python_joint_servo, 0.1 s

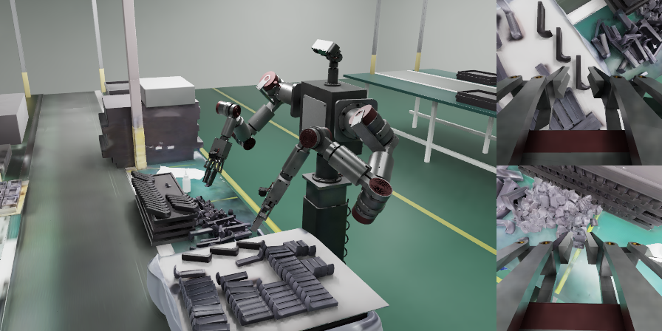R joints 134 -79 -94 -103 23 111 3, 451 -202 107, 47 25 -84, 47 -88 -1, 20. L joints 41 35 -60 -114 -67 91 -26, 450 419 187, 40 -24 -88, -51 -86 0, 31. Camera 930 1680 888, -32 -88 -34, -94 34 0
right.servo_j([2.338, -1.377, -1.638, -1.799, 0.406, 1.942, 0.057])
right.gripper.move(0.020)
left.servo_j([0.714, 0.604, -1.039, -1.992, -1.164, 1.592, -0.460])
left.gripper.move(0.031)

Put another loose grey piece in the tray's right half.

right.servo_j([2.472, -1.347, -1.590, -1.691, 0.363, 1.982, 0.066])
right.gripper.move(0.000)
left.gripper.move(0.032)
